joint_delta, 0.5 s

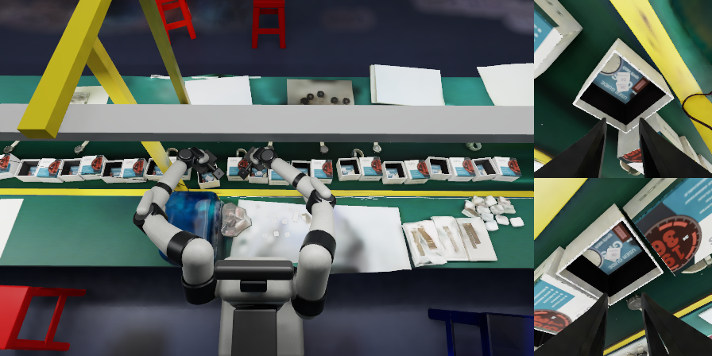R joints -55 9 -60 -66 -43 -2 -69, 565 18 108, 24 0 -97, 62 77 15, 32. L joints -50 43 -48 -76 -36 -19 -73, 533 255 109, 8 7 -99, -77 64 -2, 31. Camera -111 -31 1290, 46 0 -89, 1 -100 0

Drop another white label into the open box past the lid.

done
